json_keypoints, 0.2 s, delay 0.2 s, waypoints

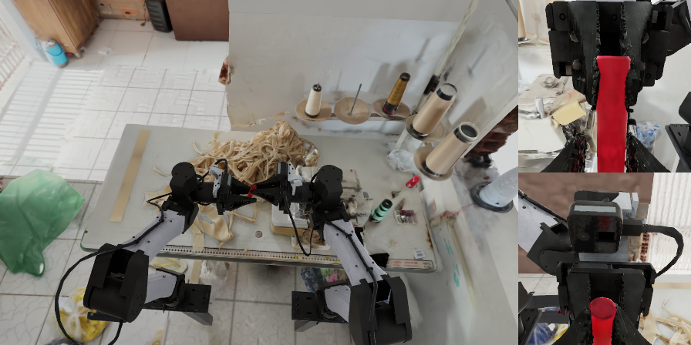R 229 1 310, 0 100 0, 100 0 -1, 13. L 231 9 269, 0 -100 0, -100 0 2, 26. Camera -136 -28 1000, 52 3 -86, 7 -100 1
{"right": {"points": [229.0, -119.2, 309.7, 212.6, 0.8, 309.9, 245.7, 0.8, 309.5]}, "left": {"points": [231.6, 129.2, 269.5, 208.3, 9.3, 269.6, 254.2, 9.1, 268.8]}}

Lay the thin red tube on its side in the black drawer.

{"right": {"points": [229.5, -118.6, 310.8, 216.2, 1.5, 311.1, 243.0, 1.4, 310.9]}, "left": {"points": [231.2, 128.8, 269.7, 215.3, 8.7, 269.6, 248.7, 8.9, 269.0]}}
